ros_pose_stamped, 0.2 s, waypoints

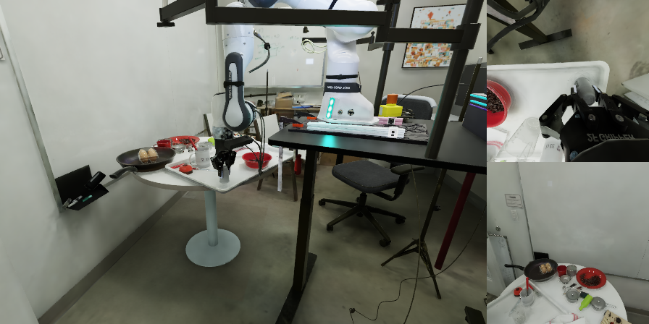R 391 241 66, 1 0 -100, 20 98 0, 35. Camera -173 1008 473, 49 -80 -35, -86 -52 -1
pose: {position: {x: 0.3914, y: 0.2410, z: 0.0663}, orientation: {x: 0.101, y: 0.995, z: 0.002, w: 0.005}}
gripper: {position: 0.0353}

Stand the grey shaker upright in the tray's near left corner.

pose: {position: {x: 0.3989, y: 0.2463, z: 0.0436}, orientation: {x: 0.112, y: 0.994, z: 0.000, w: 0.001}}
gripper: {position: 0.0000}
